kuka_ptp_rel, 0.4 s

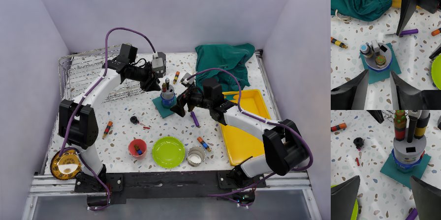R joints 29 82 45 12 -28 -5, 314 -35 159, 46 81 -37, 83 -54 -13, 83. L joints -21 104 90 -37 48 43, 377 41 199, 12 -84 -53, -99 -14 0, 32. Camera -178 23 961, 49 -1 -87, -3 -100 0

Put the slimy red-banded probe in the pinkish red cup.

R: PTP_REL {A1 -4.98, A2 6.59, A3 -1.78, A4 14.13, A5 -3.48, A6 -1.31}
R: GRIP(83.8)
L: PTP_REL {A1 -0.09, A2 0.05, A3 0.16, A4 0.07, A5 -0.33, A6 -0.13}
L: GRIP(31.7)
